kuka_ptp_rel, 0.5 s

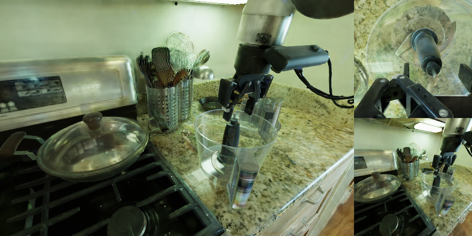R joints 4 -4 18 -139 -1 142 23, 471 187 174, 11 1 -99, 0 100 1, 70. Camera 199 506 366, 78 -42 -45, -48 -88 -1

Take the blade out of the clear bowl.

PTP_REL {A1 0.67, A2 2.91, A3 -0.93, A4 -0.04, A5 -1.93, A6 2.71, A7 1.42}
GRIP(70.2)
